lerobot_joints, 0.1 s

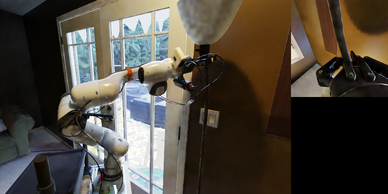R joints 32 -52 -33 -131 14 189 -38, 477 -188 818, 98 2 19, -3 100 3, 16. Camera 30 -791 813, 21 95 -25, 98 -22 0
{"j1.pos": 31.5, "j2.pos": -52.2, "j3.pos": -33.1, "j4.pos": -131.1, "j5.pos": 14.3, "j6.pos": 188.7, "j7.pos": -38.0, "grip.pos": 18}

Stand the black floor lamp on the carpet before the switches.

{"j1.pos": 33.6, "j2.pos": -51.2, "j3.pos": -34.2, "j4.pos": -134.5, "j5.pos": 14.3, "j6.pos": 194.5, "j7.pos": -38.4, "grip.pos": 0}
